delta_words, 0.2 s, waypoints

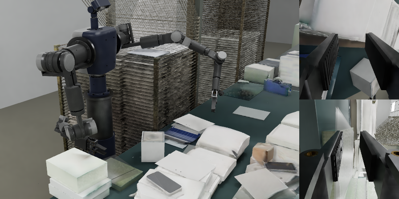R -258 899 1617, 86 15 -48, 11 -99 -10, 21. L 389 736 1852, -18 71 -68, -19 -70 -68, 32. Camera 951, 0 34 94, 100 0 0

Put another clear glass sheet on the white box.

R left 14 down 4 near 9 tipnear 1 tipright 1 open 2 L right 0 open 2
